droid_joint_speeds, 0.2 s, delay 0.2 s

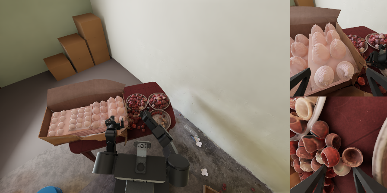R joints -44 -4 46 -62 -61 -57 55, 543 45 28, 28 32 -90, -27 -87 -40, 48. L joints 7 -8 7 142 9 3 -80, 364 247 284, 93 2 -36, 3 -100 1, 99. Camera -110 -20 1204, 63 4 -78, 7 -100 1

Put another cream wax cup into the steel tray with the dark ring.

[0.00, -0.01, 0.01, 0.00, -0.01, 0.00, -0.02, 0.65, 0.00, 0.00, 0.00, 0.00, 0.00, 0.00, 0.00, 0.01]
